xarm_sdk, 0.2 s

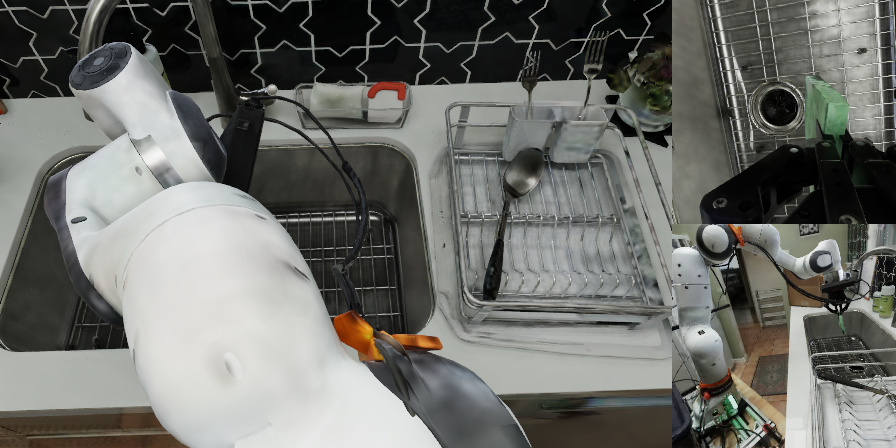R 574 -238 97, -4 -20 -98, -57 81 -14, 7. Camera 138 -32 778, 37 -38 -85, -74 -67 -2
arm.set_servo_cartesian([574.0, -238.5, 97.0, -171.7, -8.4, -146.0])
arm.set_gripper_position(64)

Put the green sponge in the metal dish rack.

arm.set_servo_cartesian([507.5, -265.6, 148.4, -172.4, -10.0, -143.9])
arm.set_gripper_position(0)
